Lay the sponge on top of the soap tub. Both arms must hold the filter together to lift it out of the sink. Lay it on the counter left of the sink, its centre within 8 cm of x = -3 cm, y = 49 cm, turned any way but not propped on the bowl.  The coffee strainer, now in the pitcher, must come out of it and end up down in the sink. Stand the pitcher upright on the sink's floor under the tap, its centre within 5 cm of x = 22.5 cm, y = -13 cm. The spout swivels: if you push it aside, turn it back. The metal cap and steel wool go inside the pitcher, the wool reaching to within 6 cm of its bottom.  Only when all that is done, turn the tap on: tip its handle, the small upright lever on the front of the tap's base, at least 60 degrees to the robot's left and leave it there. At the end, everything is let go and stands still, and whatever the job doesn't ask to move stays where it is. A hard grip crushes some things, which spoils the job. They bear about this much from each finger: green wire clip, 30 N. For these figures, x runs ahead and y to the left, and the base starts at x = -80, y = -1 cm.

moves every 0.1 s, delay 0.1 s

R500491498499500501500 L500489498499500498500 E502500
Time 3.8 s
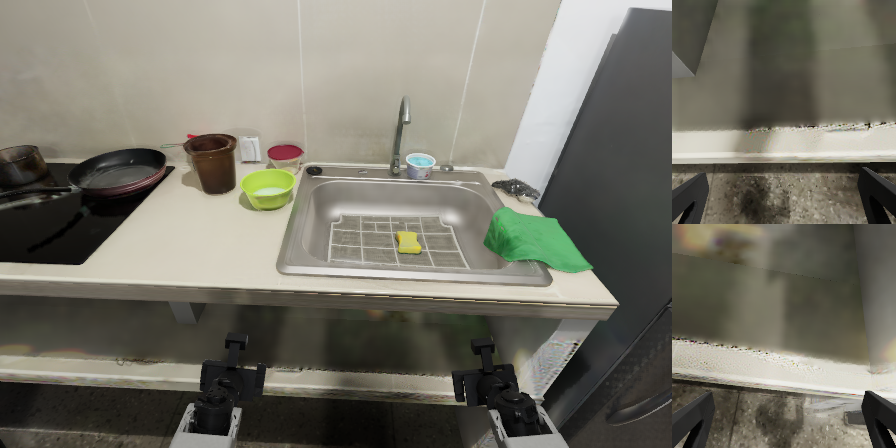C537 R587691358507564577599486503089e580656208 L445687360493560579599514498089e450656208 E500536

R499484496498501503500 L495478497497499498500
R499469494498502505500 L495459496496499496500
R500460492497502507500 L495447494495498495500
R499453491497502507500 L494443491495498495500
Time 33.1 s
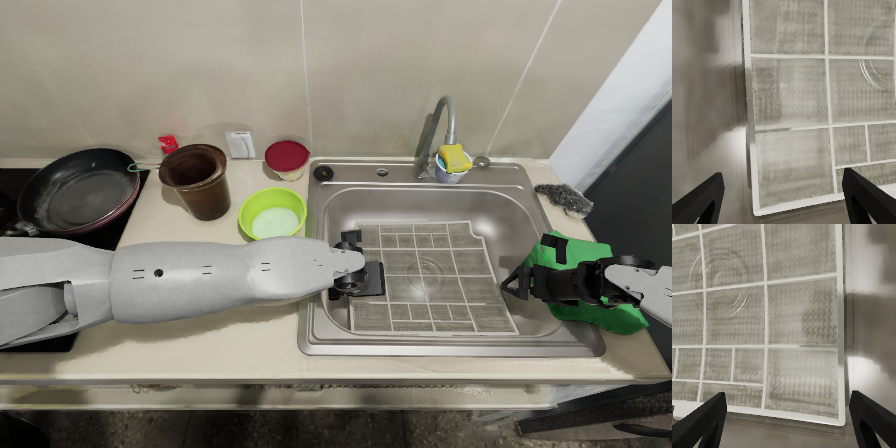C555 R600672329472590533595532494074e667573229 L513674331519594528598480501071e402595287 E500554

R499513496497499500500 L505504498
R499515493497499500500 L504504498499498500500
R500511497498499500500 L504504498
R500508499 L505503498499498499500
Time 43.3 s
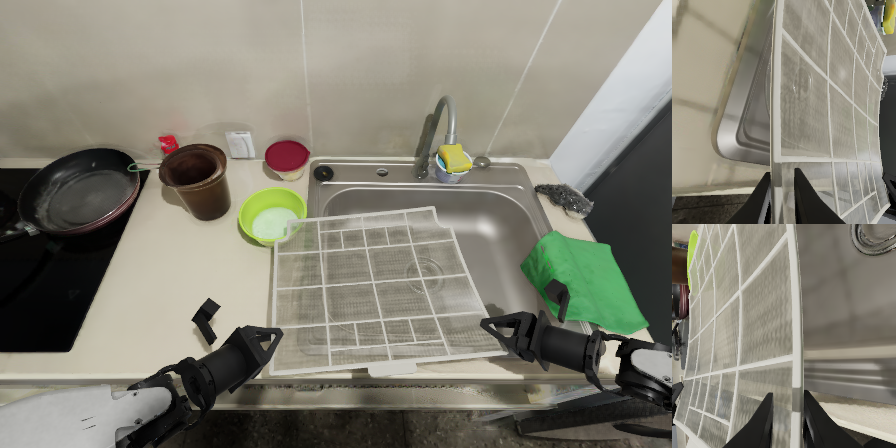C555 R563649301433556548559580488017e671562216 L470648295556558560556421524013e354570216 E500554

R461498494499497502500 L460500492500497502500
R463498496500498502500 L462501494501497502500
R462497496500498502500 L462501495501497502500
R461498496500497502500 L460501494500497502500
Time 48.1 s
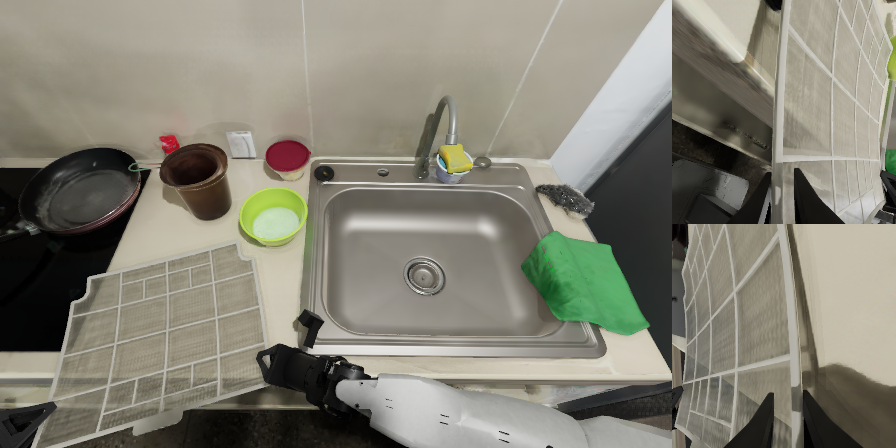C555 R462673293426556537559580498017e606640240 L372671271544558568551421534013e352536201 E500554

R497498496 L496499501
R498497497 L497499500
R498497498 L498499500
R498497499
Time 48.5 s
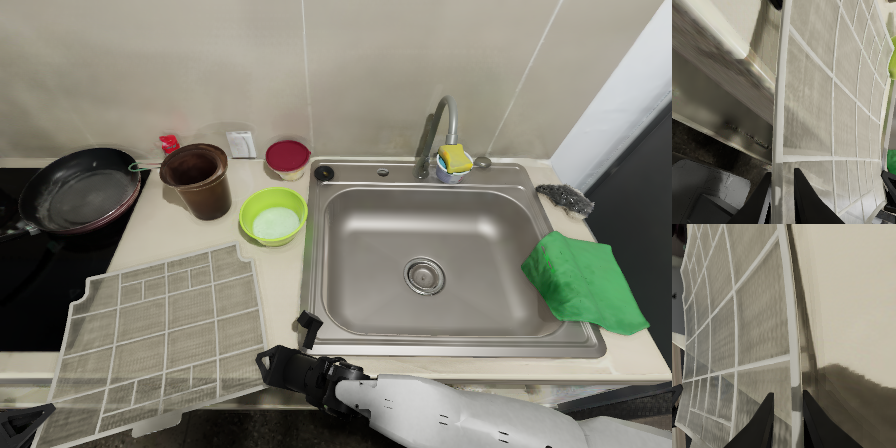C555 R461673292425556536559580498017e606640240 L372671270544558568551421534013e352536201 E500554

R498497499
R499498499
R499497500
R500498500
hold
R500498500
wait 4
R498496500500501500520 L502496501500499500524
R496493500500501500520 L504493502500499500524
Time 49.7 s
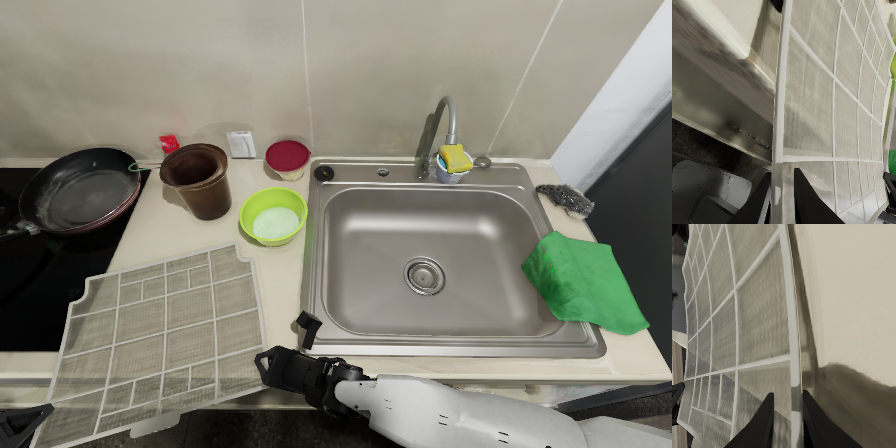C555 R460672291424555535558581499023e605640240 L371672270543559568553422535022e352536201 E500554

R499497503500501499512 L505493502501500499514
R504502507 L503495501
R516505511500502498500 L490496497
R525504514500503498500 L481496494
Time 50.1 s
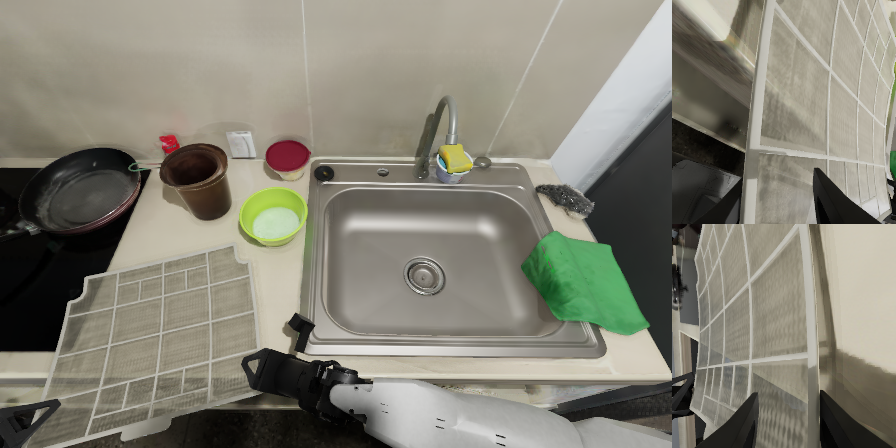C555 R458669289422554533556583499035e606640240 L373671271544558569552421534036e352536201 E500554

R535505517500503497506 L471496491500500499506
R539504520500503497506 L469495489500500499506
R534490517500503497506 L474482489499500500505
R529477516501503497500e519490497 L480467491
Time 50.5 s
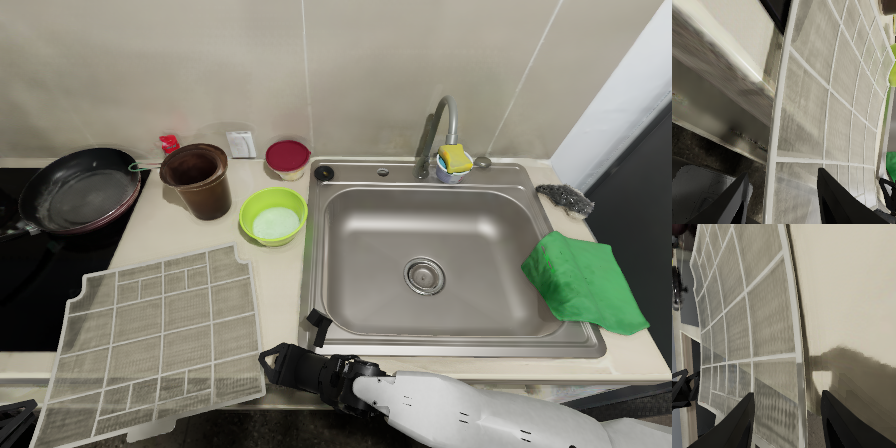C555 R469668292423554533557582498041e613637240 L362669269543558569551421534042e353532200 E500554

R524460516502502497500e515491500 L484449496
R522452514501502498500 L487440501501501501500
R533462516502502495505 L500446517501504502500
R547472525504503492505 L509456532500505504500
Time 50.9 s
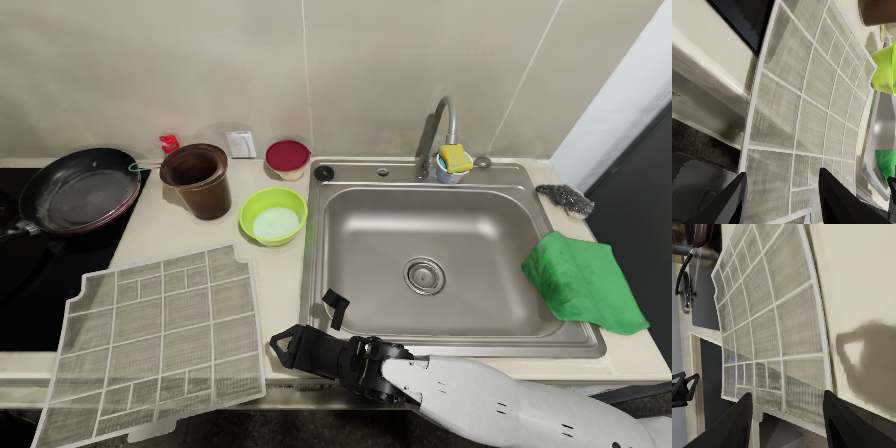C555 R475649293422554532557582500045e620632240 L356650269543560568554423534042e355520196 E500554

R551487531505504490505 L515470537501505503500
R547498528504504491500 L521484532501506501500
R542503523503503491500 L518491528500506501500e498510491
R530504517502503493500 L513493518500504500500e499511488
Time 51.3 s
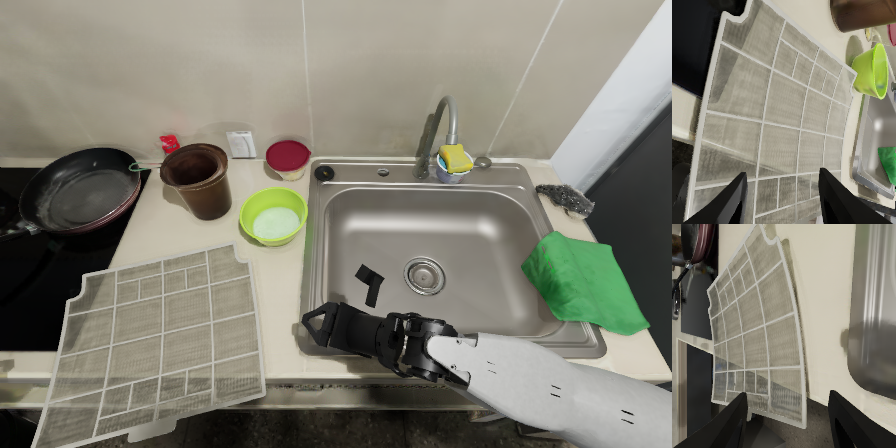C555 R491646302429560537565576503049e630624242 L362642284544562565561426529042e357516194 E500554

R530501519503503494500 L514489525501504501500e498511490
R537500523503503493500 L516485533502505502500
R543499525504503492500 L519486535502505501500
R534500522503504494500 L514492521501503500500
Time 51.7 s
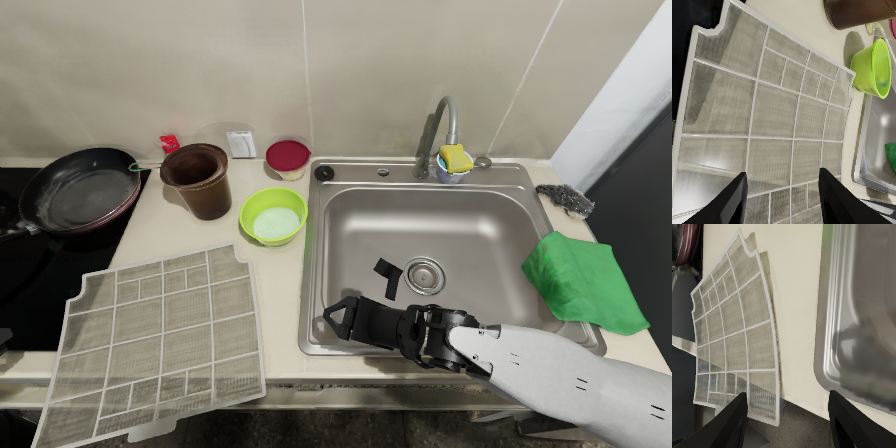C555 R502645306432563538570572505049e637618242 L366638295545563563565429525042e356520193 E500554

R532501520503504494505 L514494519500504500500
R535500520503503493505 L515492524499505502500e497514501
R541499523504503492500 L517488531500506502500e496517502
R535499522503504493500 L514488525502504500500
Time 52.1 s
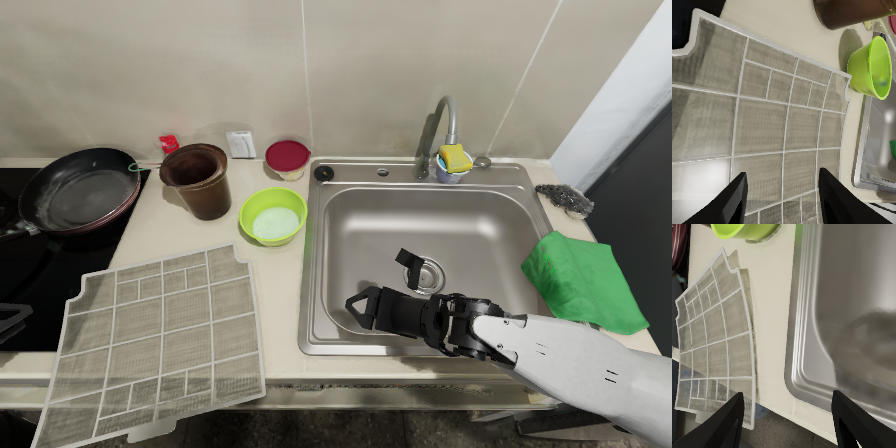C555 R512645310437566541574567507053e644612241 L370636304545566560569432523042e355524194 E500554

R533499521503503494500 L514489524502504500500
R536499521503503494500 L514491525500505502500
R543499524504504492500 L517491529499505502500
R535499522504504493500 L514490523501504500500
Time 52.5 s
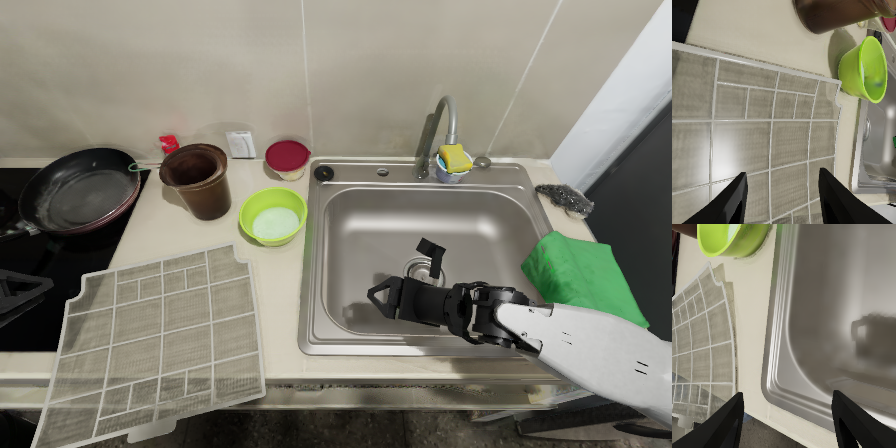C555 R522644314440568543578562509053e649605239 L376632315547567558573434518042e353529197 E500554

R533498521504503494505 L513494521500504500500
R537498522504503493505 L512494524499505502500
R544498525504504492500 L514490531500506503500
R537498523504505493500 L513491522501504501500
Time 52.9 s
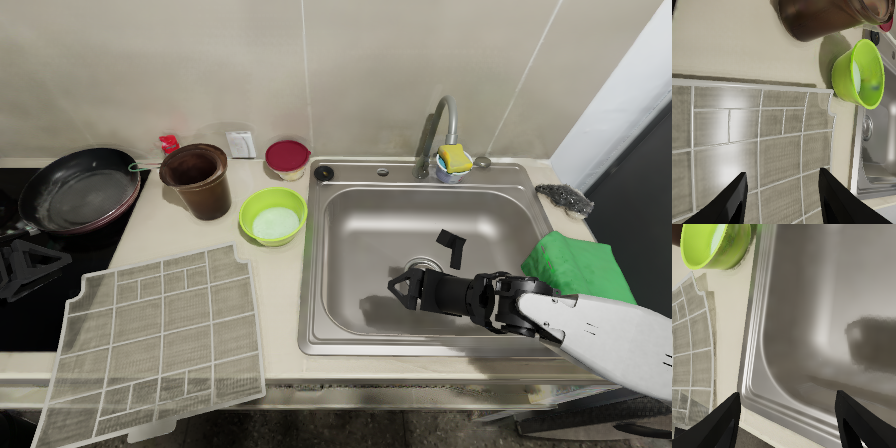C555 R532643319445570545581557511057e654598237 L381629326548568555576436513042e352535202 E500554

R535498522504504493500 L513494520500505502500
R538497522504503493500 L513494524500507503500
R544496524504503493500 L513490532501508504500
R538497522504504493500 L512490524501506502500
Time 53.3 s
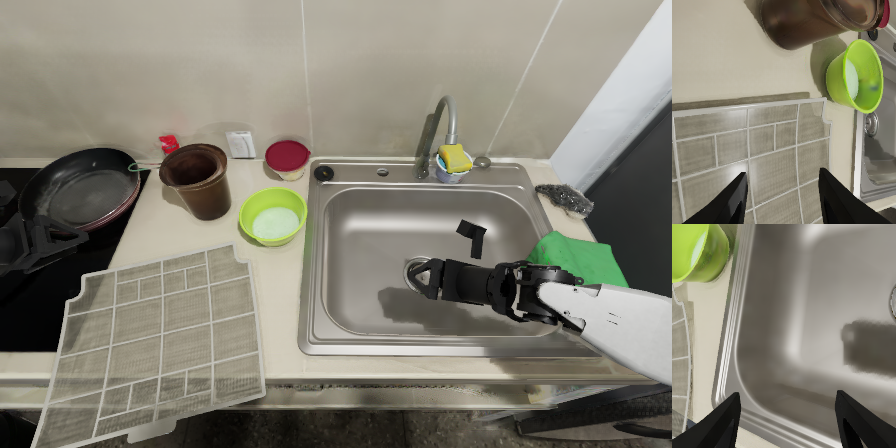C555 R543643324449572548585552513057e658592236 L385626336548570553580441506042e351542208 E500554

R537497522504504493505 L512495517499507503500
R538496522504503493505 L509496518499509505500
R544495524505503492500 L507493524500510506500
R537496522504504493500 L506491518501506503500
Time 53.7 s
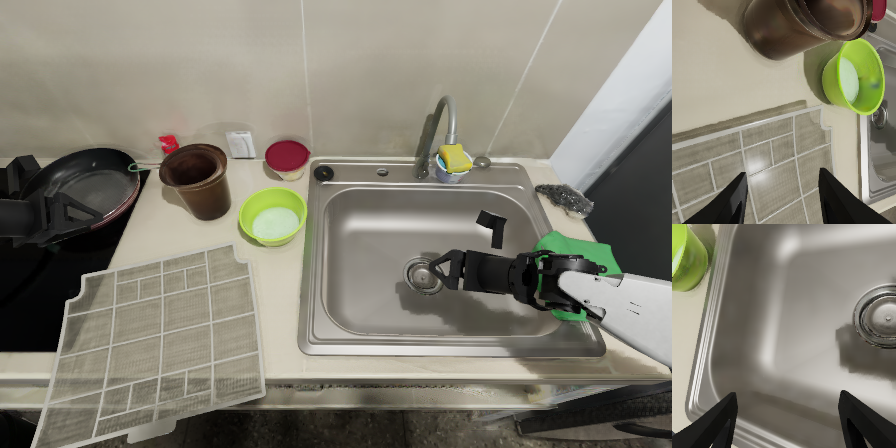C555 R554642328454573550588545515061e661586233 L387624344547575547586448497042e351549215 E500554

R536495521504504494500e506489493 L508495511500507502500
R538495522504503494500 L504497509499509505500
R544498521504504492500 L502496512500510507500
R538501516503505493500 L502492511501506503500
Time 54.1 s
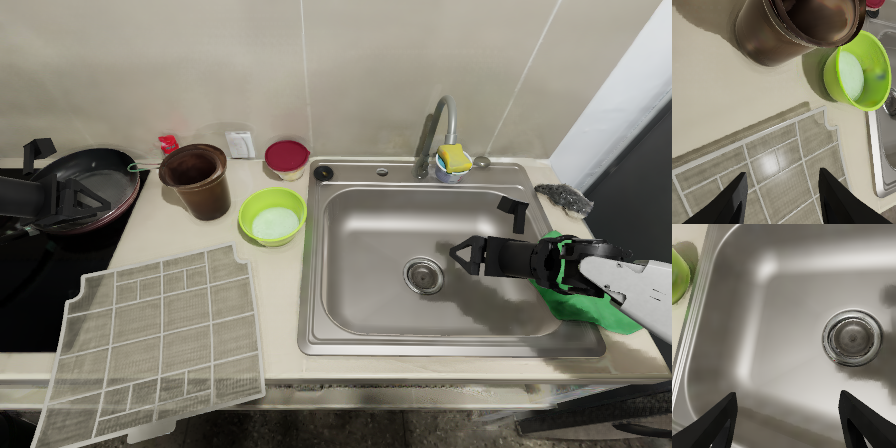C555 R564641334458573554590540516061e664582231 L388623349546578542589456487042e352554221 E500554

R536497518504504494505 L505495507500507502505
R540495521504503493505 L502496505499509505505
R545494523505503492500 L498497508500510507500
R537493521505504494500 L503495506500506503500
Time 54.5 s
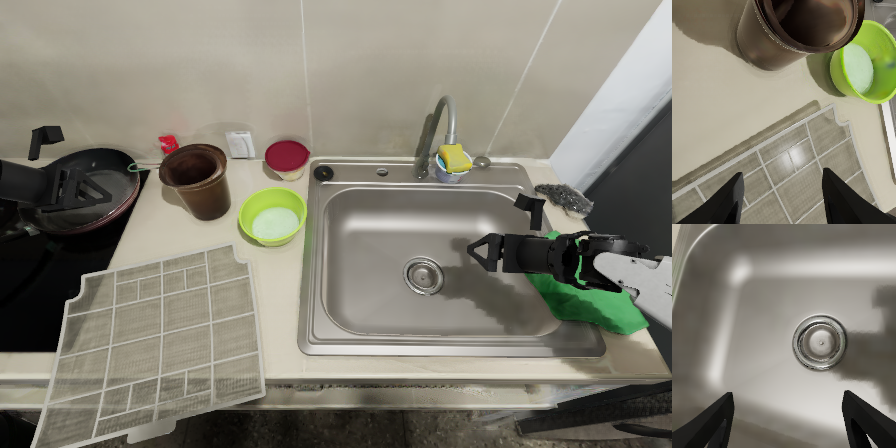C555 R575641338464574556593533516065e665578229 L389622352545581537589462476047e353558225 E500554

R536492520504504494500 L502495506500506503500
R540493521504503493500 L501496506499509505500
R544492523505503492500 L498496509500510507500
R538492520505504493500 L502493508500506503500
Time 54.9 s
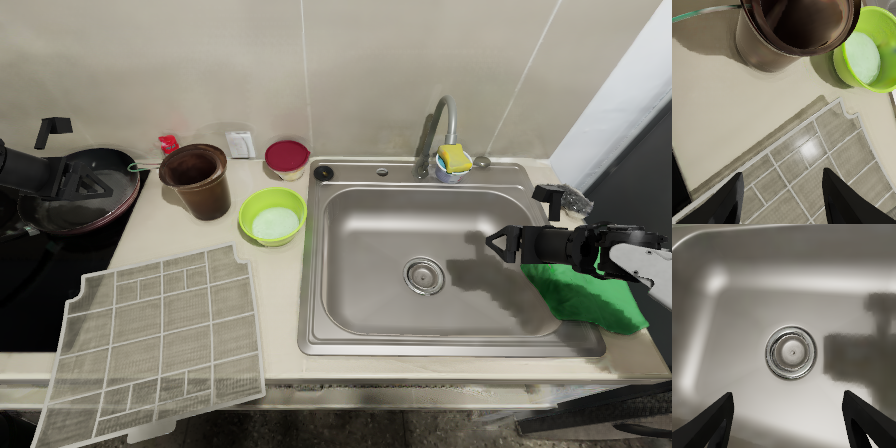C555 R585641343468575558595527517065e667574228 L389621354542585533589469466047e354560229 E500554

R537492519505504494505 L503491509500507504500
R539492520505503494505 L501488510501509506500
R546491523505503492500 L497487513501512508500
R537491519504504494500 L499488511501508505500
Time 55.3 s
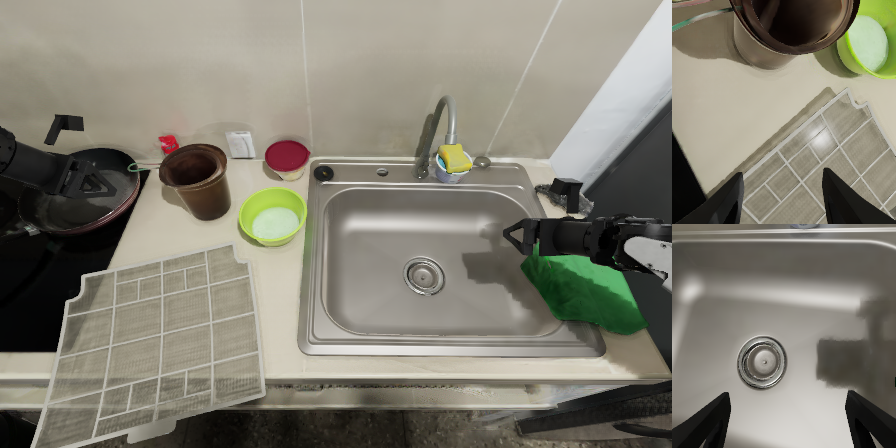C555 R596641348473575561596520518069e668572227 L388621356539588528586476456047e355560234 E500554

R536490519505504494500 L503490510501506504500
R539490520505503493500 L503495506499508505500
R546491523505503492500 L500497507499510507500
R536491519504503494500 L500495506500506503500
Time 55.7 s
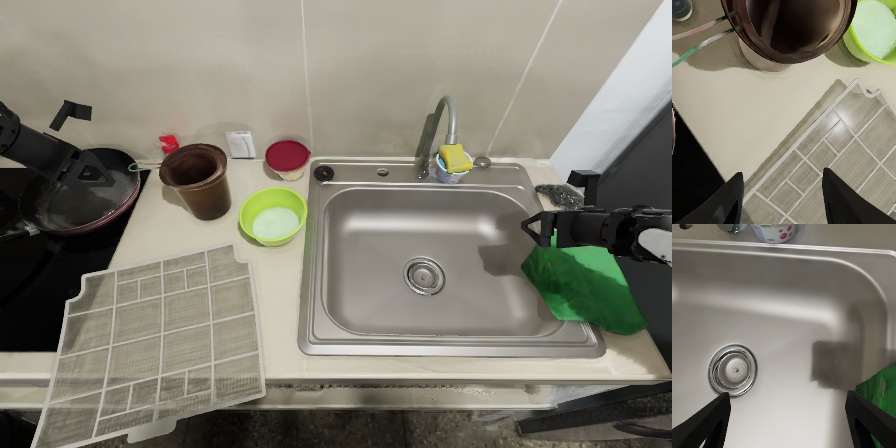C555 R607640353479574564598513518069e668570226 L388618360534591525583484446047e356561239 E500554

R536489518505503494505 L503494507500506504500
R539489519506503494505 L501496507499509506500
R545489522506503493500 L498495509500510507500
R545489521505504492500 L502492513501512507500e505492518
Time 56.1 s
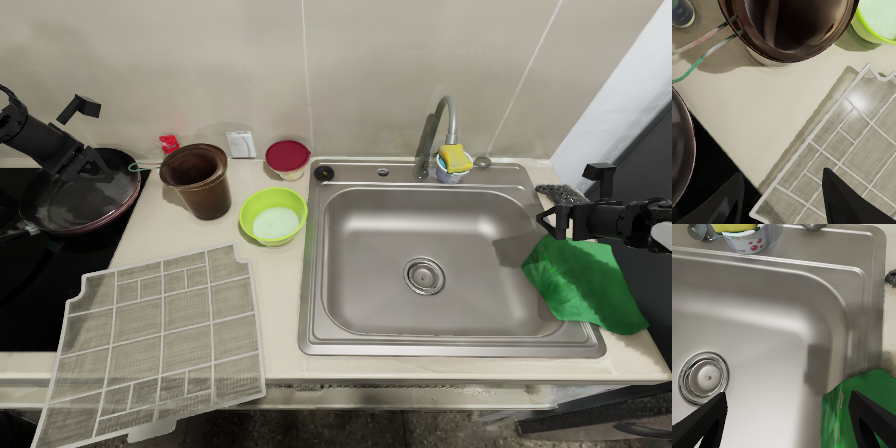C555 R617639358483573567598506518074e669569226 L388617364529593522577491436047e358561244 E500554

R539489519505503494500 L501492514501514509500e506491520
R526490513504503496500 L498489516501516512500
R517491508503503497500 L500484520501516512500
R513490507503503498500 L504485519501516510500
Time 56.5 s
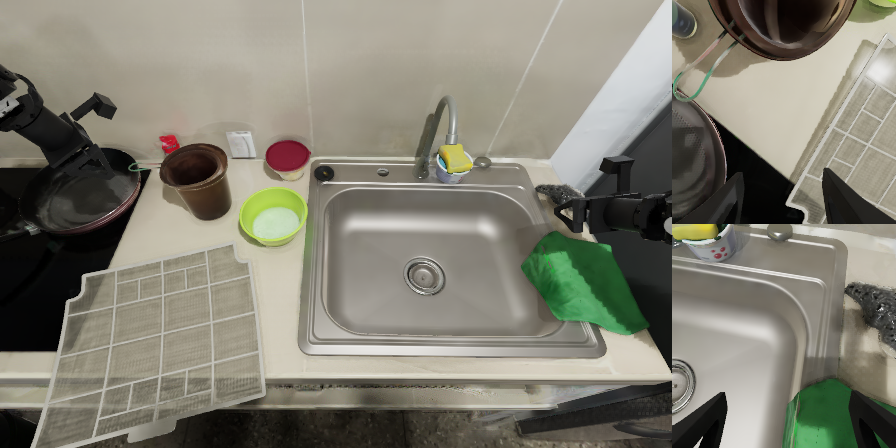C555 R625639361487572568599502517074e669568226 L387616369518597518562503422047e360559251 E500554

R511490507503502498500 L503490516501515510500
R511490507503502498500e500501498 L500493513500514511500
R511491507503502498500 L499494513500514511500
R507498502 L499491514500515511500
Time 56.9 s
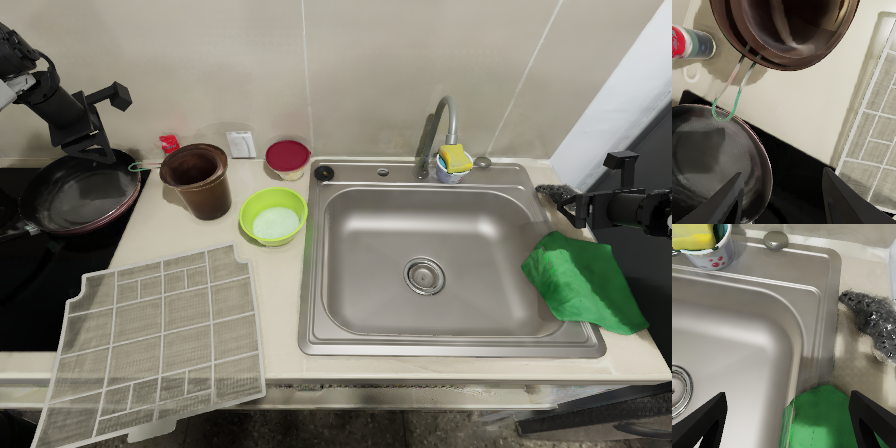C555 R626634363488569571599501516074e669568226 L387614375506598517542513410047e363557259 E500554

R504504498 L501491514500515510500
R503497501 L500491515500514510500
R503494503 L499493513500514511500
R502496502 L499495514500514511500
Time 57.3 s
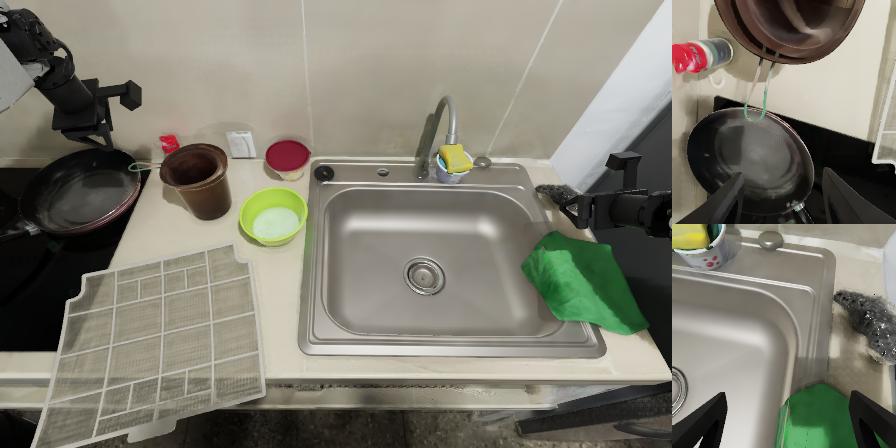C555 R627636363489570571599500516074e669568226 L386611381495598519518520404047e366556265 E500554

L500496514500515511500
L502507516499510508500
L503515515499505505500
L503518513499504503500
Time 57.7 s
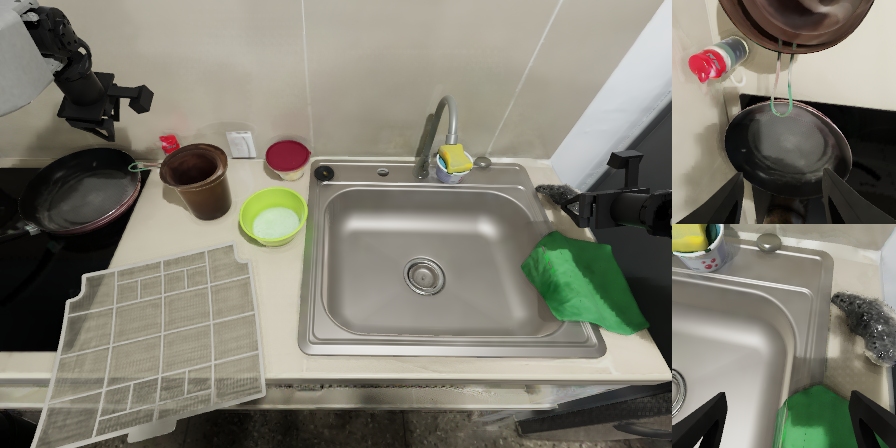C555 R627636362489570570599500516074e669568226 L387611389487597522500523403047e370556270 E500554

L503519508498503503500e509512511
L500514505498501502500e507511507
L500515502
L499512501
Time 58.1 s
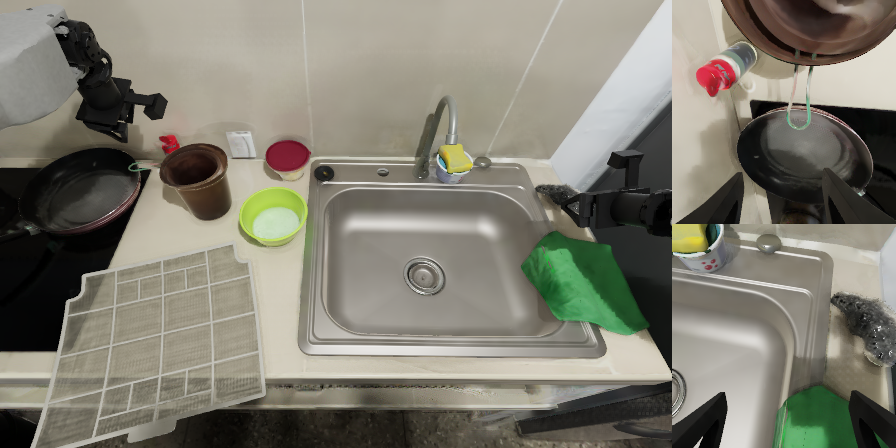C555 R628636362489570570599500516074e669568226 L388617392485596522495522403047e373559274 E500554

L499509501
L501509500
L501509500
L500509500
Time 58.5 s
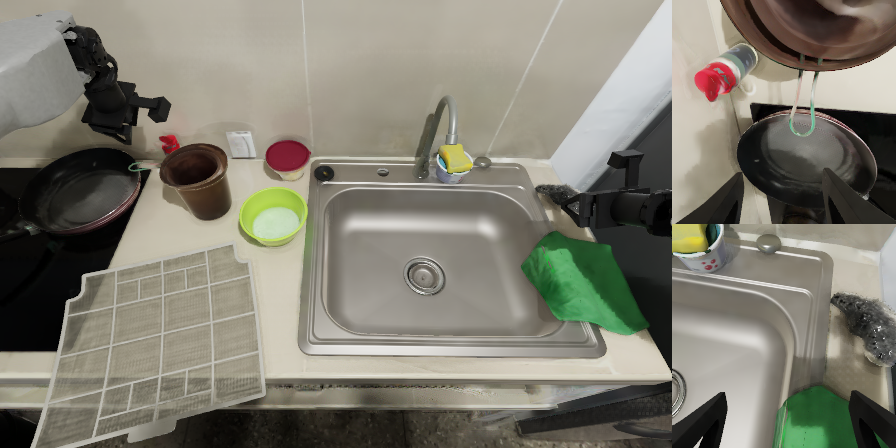C555 R628636362489570571599500516074e669568226 L388620394485596523496522403047e374560276 E500554

L500508500
L500505499
L499503497
L498502497
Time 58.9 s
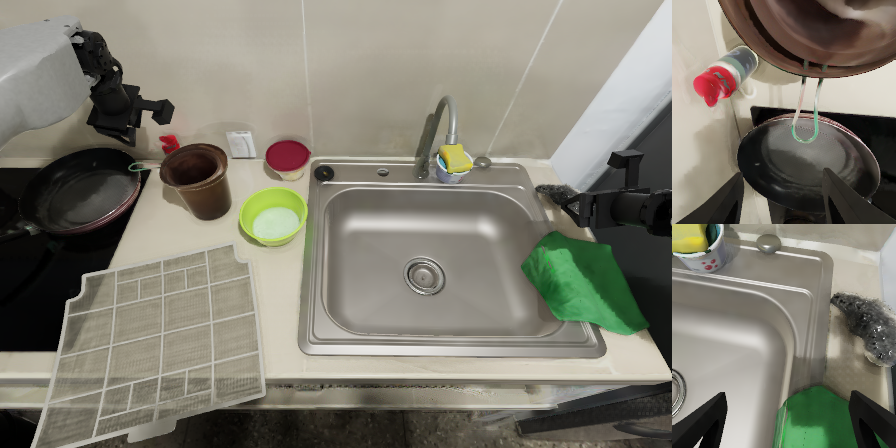C555 R628636362489570571599500516074e669568226 L389621395485596523496522403047e375560276 E500554

L498502497
L498502496
L498502496
L499501497
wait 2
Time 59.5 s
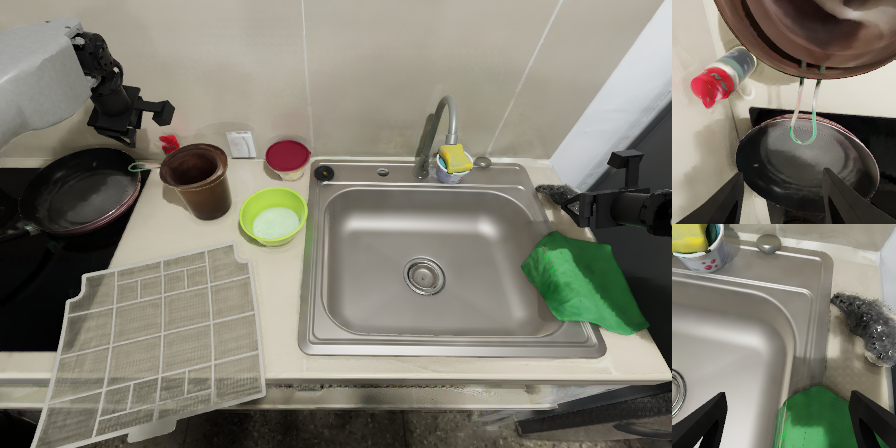C555 R628636362489570571599500516074e669568226 L389622394485596522496521402047e375561276 E500554

hold
L501509500500502500500
L502518500500503500500
L502529499500503501500
L502531498499503501500
L502522499
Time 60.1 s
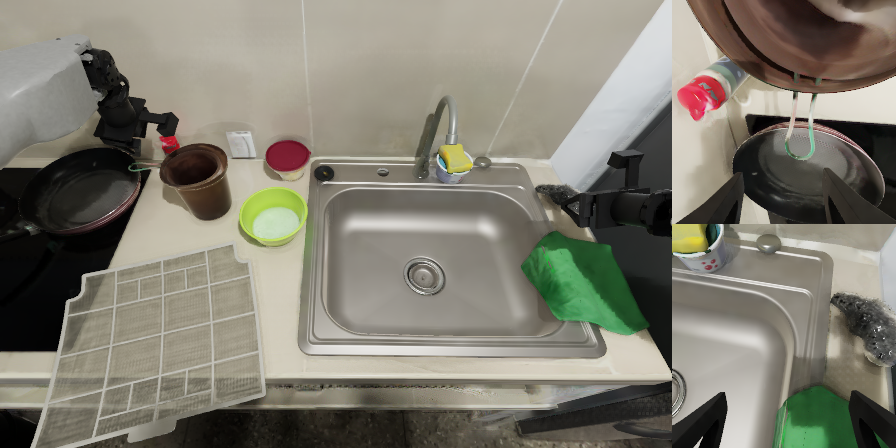C555 R628636362489570571599500516074e669568226 L389631394485596522492521403047e375563276 E500554

L502516500
L501514501
L500513501
L500510501
